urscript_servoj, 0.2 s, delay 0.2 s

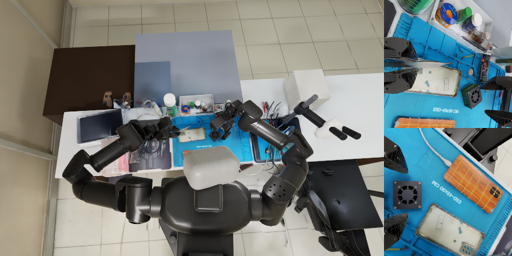R joints -57 -41 69 -103 8 13 87, 379 -88 61, -23 24 -94, 74 67 -1, 71. L joints -24 69 -44 -126 48 40 -19, 387 134 56, 29 -62 -73, -90 -43 1, 11. Camera 13 52 1230, 32 0 -95, 3 -100 1
servoj([-0.9936, -0.7178, 1.1964, -1.8011, 0.1331, 0.2356, 1.5214]) # right
rq_move(59) # right
servoj([-0.4264, 1.2071, -0.7705, -2.2033, 0.8308, 0.6970, -0.3252]) # left
rq_move(225) # left

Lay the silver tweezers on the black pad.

rq_move(58) # right
servoj([-0.1081, 1.4326, -0.6519, -2.3824, 1.2868, 0.4941, 0.3584]) # left
rq_move(255) # left
